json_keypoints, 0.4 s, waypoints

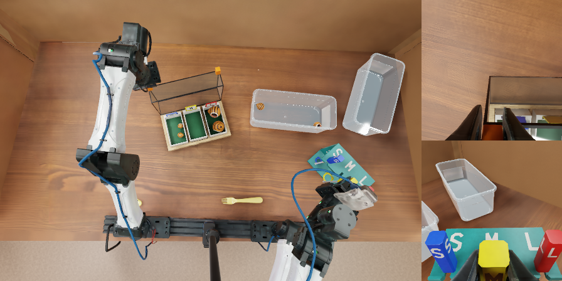R 178 -405 214, 63 -72 -28, -75 -66 -1, 17. L 491 231 188, 25 8 -96, 29 -96 -1, 16. Camera 156 9 862, 20 0 -98, 4 -100 0
{"right": {"points": [101.7, -318.7, 247.6, 191.9, -392.7, 213.8, 163.8, -417.3, 213.3]}, "left": {"points": [461.2, 221.1, 303.8, 496.4, 213.8, 187.9, 486.0, 248.2, 188.2]}}

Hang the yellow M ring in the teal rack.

{"right": {"points": [111.7, -329.2, 231.3, 197.0, -405.9, 194.2, 180.3, -421.1, 194.2]}, "left": {"points": [459.9, 217.5, 301.6, 491.6, 211.6, 185.0, 483.2, 241.2, 185.2]}}
